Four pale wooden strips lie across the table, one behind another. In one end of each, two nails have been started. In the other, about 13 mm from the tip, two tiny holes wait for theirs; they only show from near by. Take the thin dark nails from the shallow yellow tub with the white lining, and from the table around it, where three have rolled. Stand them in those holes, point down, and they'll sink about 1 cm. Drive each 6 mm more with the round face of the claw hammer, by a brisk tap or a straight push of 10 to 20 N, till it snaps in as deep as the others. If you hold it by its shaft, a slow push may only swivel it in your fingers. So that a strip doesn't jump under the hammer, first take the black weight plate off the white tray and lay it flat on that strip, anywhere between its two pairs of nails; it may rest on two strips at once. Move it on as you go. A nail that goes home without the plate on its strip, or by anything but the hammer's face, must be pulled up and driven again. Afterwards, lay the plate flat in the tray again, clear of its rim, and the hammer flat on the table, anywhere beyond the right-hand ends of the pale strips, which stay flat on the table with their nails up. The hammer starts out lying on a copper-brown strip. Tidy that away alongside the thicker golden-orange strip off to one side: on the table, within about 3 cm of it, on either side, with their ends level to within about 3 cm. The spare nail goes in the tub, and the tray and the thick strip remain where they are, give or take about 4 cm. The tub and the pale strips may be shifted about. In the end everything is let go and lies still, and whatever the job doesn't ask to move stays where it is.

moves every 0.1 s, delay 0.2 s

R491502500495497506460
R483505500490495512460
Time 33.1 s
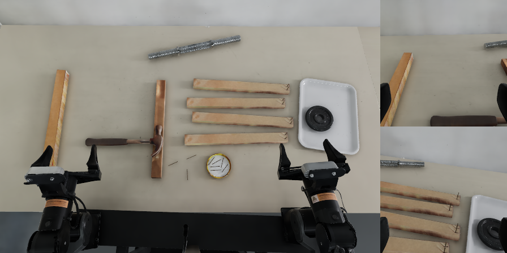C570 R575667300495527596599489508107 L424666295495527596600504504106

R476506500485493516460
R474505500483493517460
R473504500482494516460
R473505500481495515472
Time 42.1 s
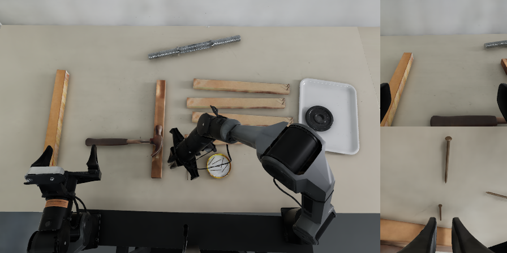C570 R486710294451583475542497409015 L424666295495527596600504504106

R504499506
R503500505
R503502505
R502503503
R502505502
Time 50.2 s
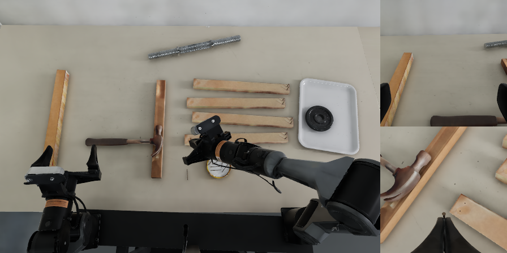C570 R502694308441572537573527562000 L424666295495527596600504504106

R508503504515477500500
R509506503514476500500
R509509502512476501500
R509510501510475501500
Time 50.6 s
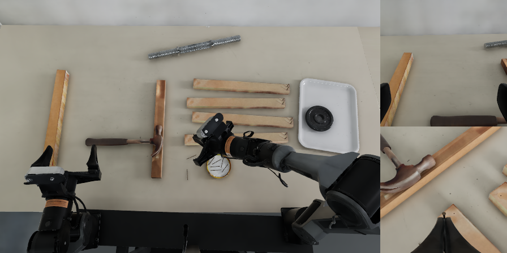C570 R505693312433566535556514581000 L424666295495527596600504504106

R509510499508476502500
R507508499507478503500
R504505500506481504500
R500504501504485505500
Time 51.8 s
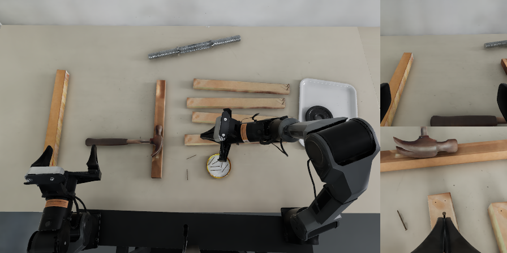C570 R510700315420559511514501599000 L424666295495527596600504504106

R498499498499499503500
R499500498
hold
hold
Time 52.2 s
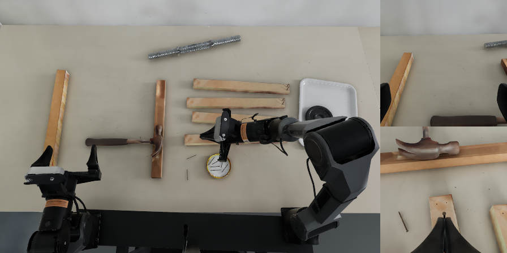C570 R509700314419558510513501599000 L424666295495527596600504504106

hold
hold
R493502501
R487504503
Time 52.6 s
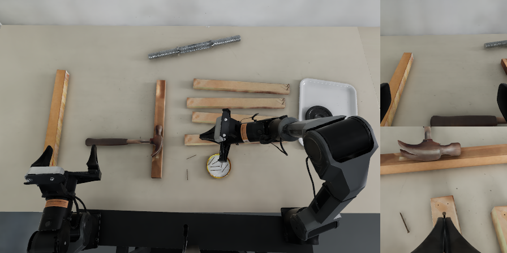C570 R509700314418557509512501599000 L424666295495527596600504504106

R488503503
R487503504
R489504504
R489505504
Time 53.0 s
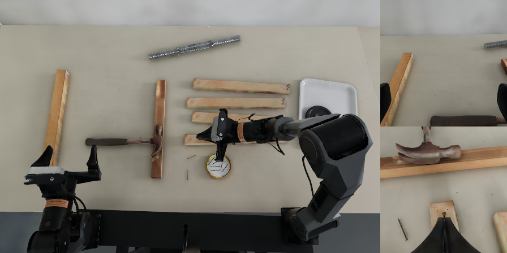C570 R506701315418556509513503599000 L424666295495527596600504504106

R490505503
R490504503
R492503503
R492503503
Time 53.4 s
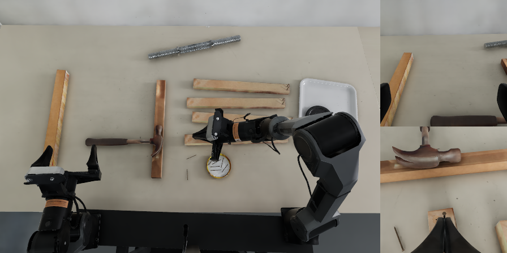C570 R503702315418556509513503599000 L424666295495527596600504504106

R493503503
R495503503
R497502502
R498502502
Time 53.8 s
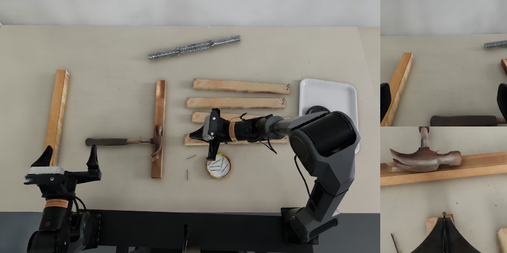C570 R501702316418556509513502599000 L424666295495527596600504504106

R498502501
R499502501
R499502501
hold
hold
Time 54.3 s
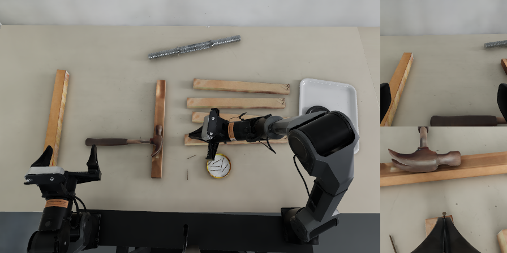C570 R501703316418557509513502599000 L424666295495527596600504504106

hold
hold
hold
R500501500
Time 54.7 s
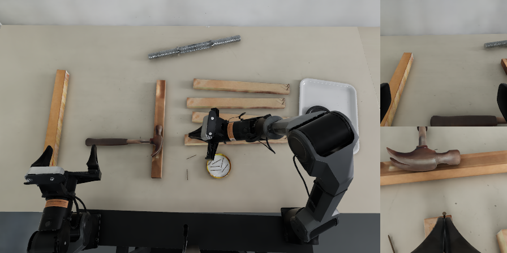C570 R501703316419557510513502599000 L424666295495527596600504504106

R499502500
R499503500
R499503500
R500503500
R500503500
R500502499
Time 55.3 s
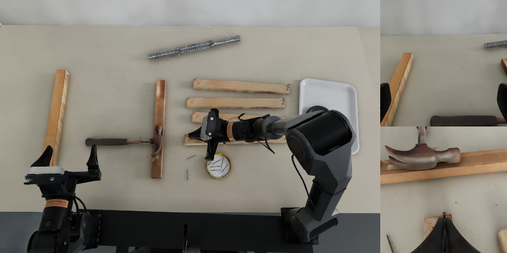C570 R500704316419557510513502599000 L424666295495527596600504504106

hold
hold
hold
R500500499500500501514
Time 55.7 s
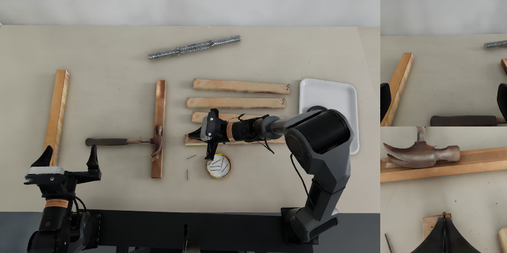C570 R500705316419558510513502599000 L424666295495527596600504504106

R500500499500500501509
R500500499499500501505
R500499498
R500499498
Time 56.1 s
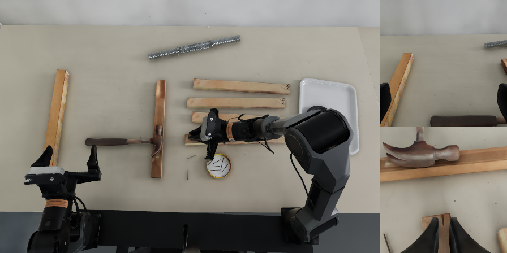C570 R500705316419557510513501599009 L424666295495527596600504504106

hold
hold
hold
R501499498
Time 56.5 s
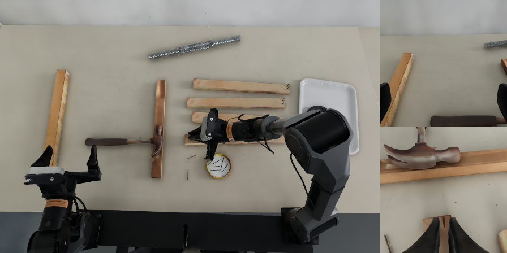C570 R500704316418557510513502599009 L424666295495527596600504504106

R504494498
R506489498
R509481499
R510476501
R508483502
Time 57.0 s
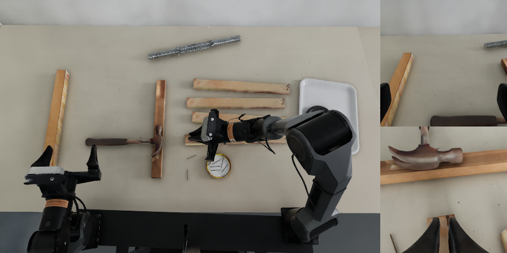C570 R501702315418557509512503599009 L424666295495527596600504504106

R506491502
R504497503
R504498503
R504499503
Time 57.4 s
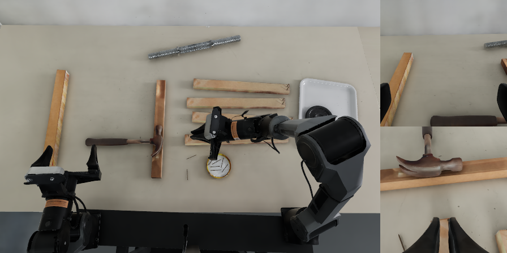C570 R502698315418556508512503599009 L424666295495527596600504504106

R504499503
R503499503
R502500502
hold
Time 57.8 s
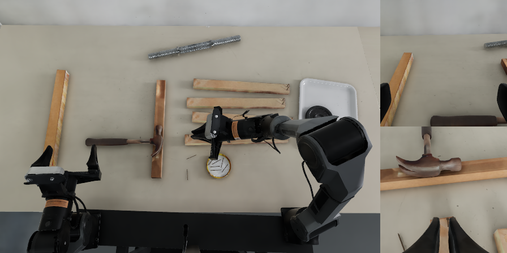C570 R503698315418556509512503599009 L424666295495527596600504504106

hold
hold
R503500498498508498500
R506499496495516497500
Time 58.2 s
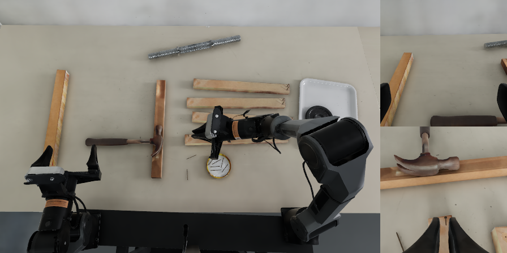C570 R503698315418557509513502599009 L424666295495527596600504504106

R508499494493522496500
R507499493491524496500
R507499494491524497500
R508499494490524497500
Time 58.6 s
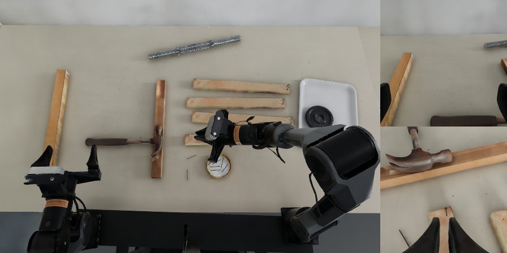C570 R506697314424562521532506595009 L424666295495527596600504504106

R509500493489524498500
R509500492489525498500
R509501492488524499500
R509501492487524499500
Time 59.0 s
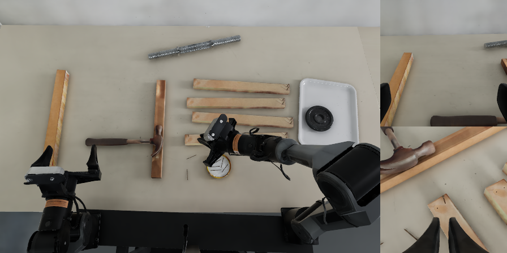C570 R509697311434568534556514582009 L424666295495527596600504504106

R509501492486523500500
R509501491486523501500
R508502491485523502500
R508502491485522502500
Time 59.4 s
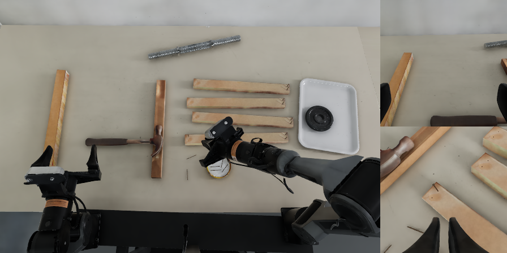C570 R513697309445573540575523561009 L424666295495527596600504504106

R507502491484522502500
R506501491484521503500
R504500492484521504500
R502498494485520505500
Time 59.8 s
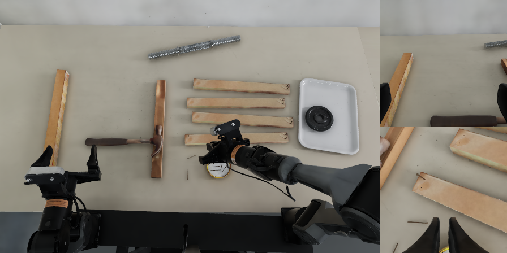C570 R517699306455580539588532536009 L424666295495527596600504504106

R501497494485520505500
R501498494485520505500
R500498494484520505500
R500498494484520505500
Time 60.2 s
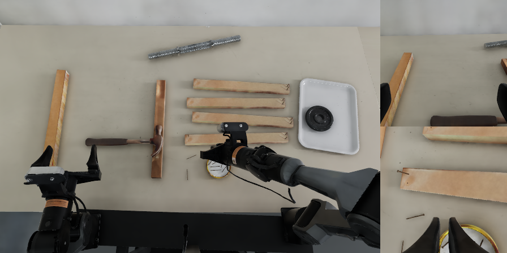C570 R519699303461585535592539509009 L424666295495527596600504504106

R500498495484520506500
R500498495484520506500
R501498496484520506500
R500498496484519506500
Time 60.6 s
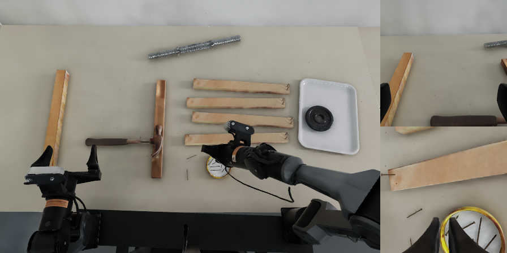C570 R521700300464589528589542480009 L424666295495527596600504504106

R500498497484519507500
R500498496484520507500
R500498496484519507500
R500499496484519507500
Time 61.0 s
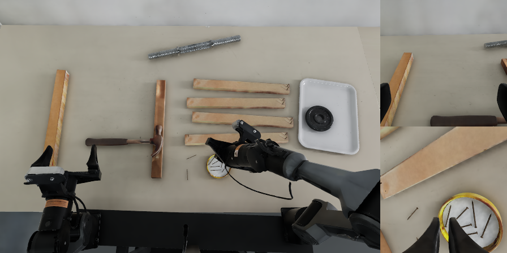C570 R523700298464591519579540454009 L424666295495527596600504504106

R500499497484519507500
R499499497483519507500
R499499497483519507500
R500500496483519507500
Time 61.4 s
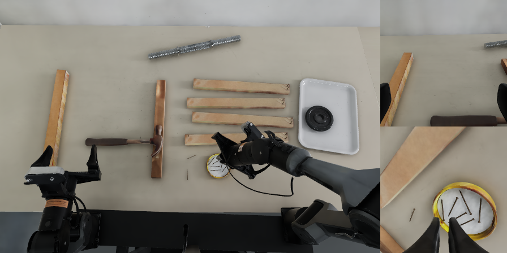C570 R524700297462592512564535432009 L424666295495527596600504504106

R500501495482519507500
R500502495482519507500
R500503494482519507500
R501504494482519507500
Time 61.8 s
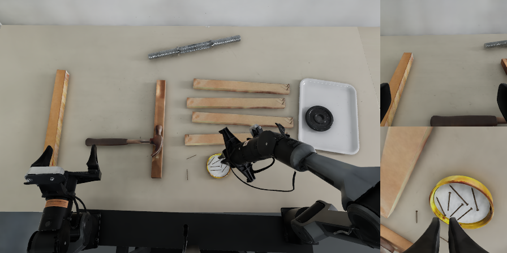C570 R525699296457590505545526415009 L424666295495527596600504504106

R502505493481519507500
R502505492480519507500
R499506492484516506500
R496508493487512505500
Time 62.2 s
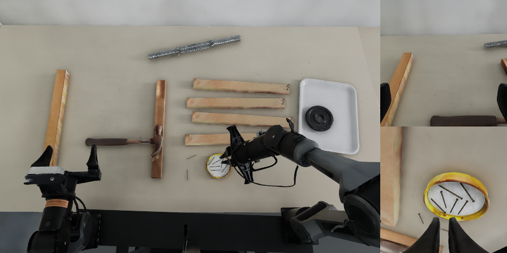C570 R526700296451587499524513404009 L424666295495527596600504504106

R495509493490509504500
R495510494491508504500
R496508495493505503500
R497505496495502502500
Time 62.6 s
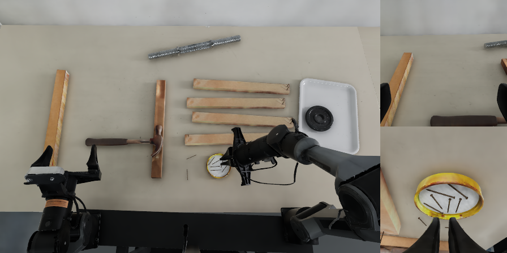C570 R526702294446584497511503401009 L424666295495527596600504504106

R498503497497500501500
R498503497
R498502497
R498502497
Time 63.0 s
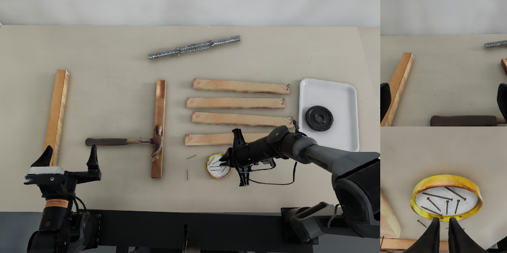C570 R525703294445584496509501400009 L424666295495527596600504504106

R498501498
R499501499
hold
hold
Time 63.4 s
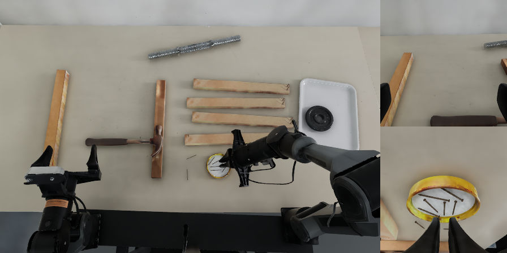C570 R525703293445583494509499400009 L424666295495527596600504504106

hold
hold
R496503500
R493507501500501500500
R491510501
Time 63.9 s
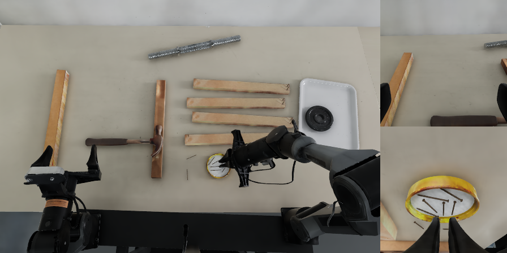C570 R525704293445583494509499400009 L424666295495527596600504504106

R491510502
R493509502
R495508502
R497508502
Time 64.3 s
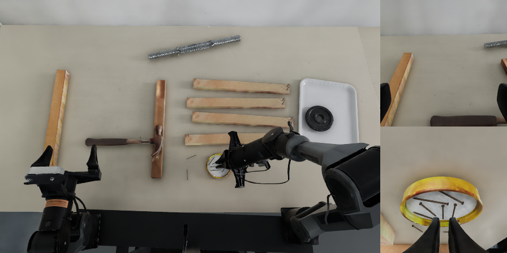C570 R522707293444583493508497400009 L424666295495527596600504504106

R499508502
R500509502
R501507501
R501505500
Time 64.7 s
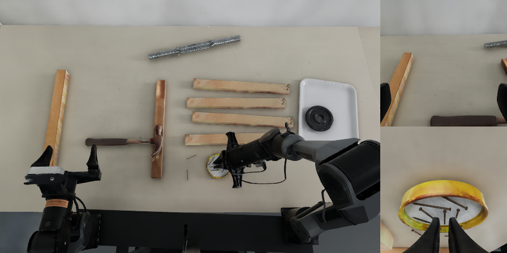C570 R521709293444583494508498400009 L424666295495527596600504504106

R502503500
R502503499
R502503499
R502503499
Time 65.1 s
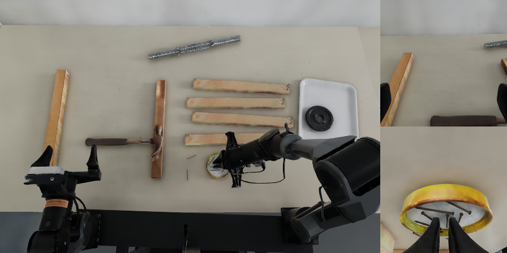C570 R521709293444583494508498400009 L424666295495527596600504504106

R502502499
R502502499
R502502499
R502501499
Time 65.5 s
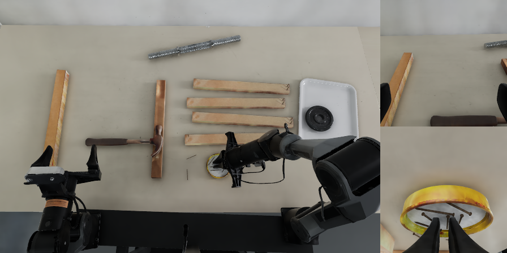C570 R521710294444583495508499400009 L424666295495527596600504504106

R502501499
R501501499
hold
R501501499500500499491
R501501499500500499491
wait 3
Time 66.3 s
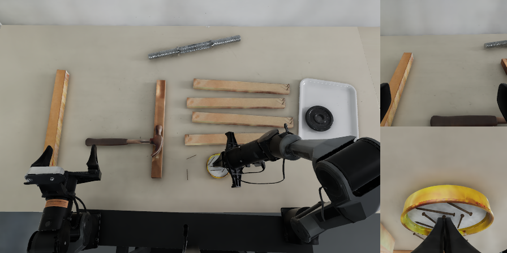C570 R521709294445583495508499400001 L424666295495527596600504504106

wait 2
R501494499
R501489499
R501482499
R498475501
R496479502
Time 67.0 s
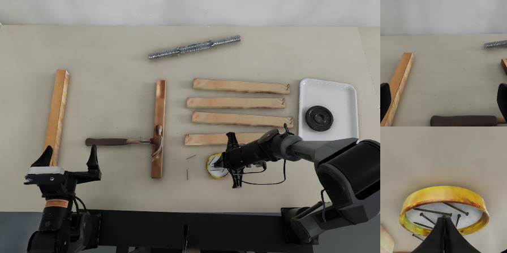C570 R522708293447584495507498400001 L424666295495527596600504504106

R494484502500499503500
R493489503500499503500
R492490504501499504500
R492490504501499504500
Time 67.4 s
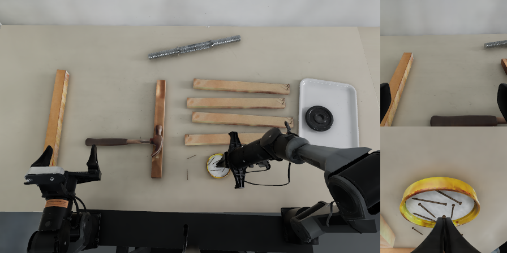C570 R523705292448585494507498400001 L424666295495527596600504504106

R492490504501498504500
R494492503501499503500
R496495502
R498498501
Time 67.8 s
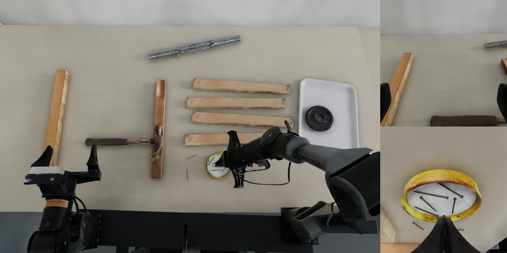C570 R522704293446584494508498400001 L424666295495527596600504504106

hold
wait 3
R500498501505494498500
R499496502511489497500
R499494504516484495500
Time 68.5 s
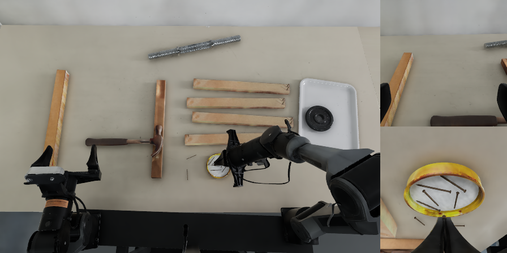C570 R521703293445584495508499400001 L424666295495527596600504504106

R500495506519483494500
R500496507520483494500
R500496508520483494500
R500496508520483494500
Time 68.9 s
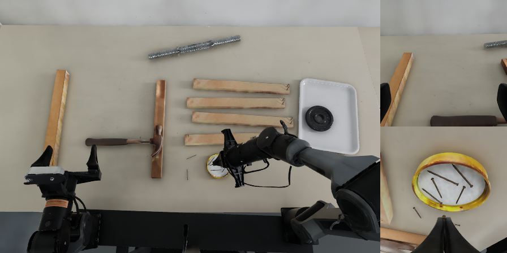C570 R520701293449586499527515405001 L424666295495527596600504504106

R500495508520483494500
R500495509520482494500
R500495510520483494500
R499495510521483494500
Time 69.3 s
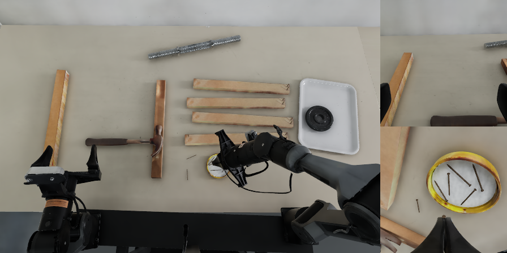C570 R519699294453588506546530416001 L424666295495527596600504504106

R499494510521483494500
R499495509521482494500
R500496509520482494500
R500496508520482494500
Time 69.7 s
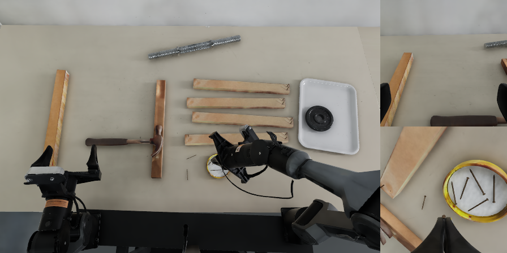C570 R519697296456589515563542434001 L424666295495527596600504504106

R500497508520482495500
R500497507520482495500
R500497507520482494500
R500497507520482494500
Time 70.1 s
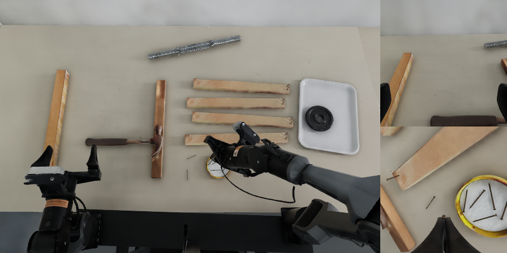C570 R518696298456587524576549457000 L424666295495527596600504504106

R499497507520482494500
R499497507520483495500
R498497507520482496500
R497497507520482496500
